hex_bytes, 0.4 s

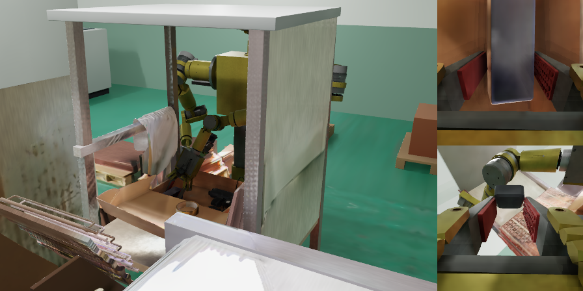R -28 664 1877, 28 -49 -82, -42 71 -57, 32. L -192 826 1662, -46 88 -13, -78 -33 53, 52. Camera 863, 0 34 94, 100 0 0

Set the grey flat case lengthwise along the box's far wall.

800800800800800800FFF8247F26E68148047E2EEF
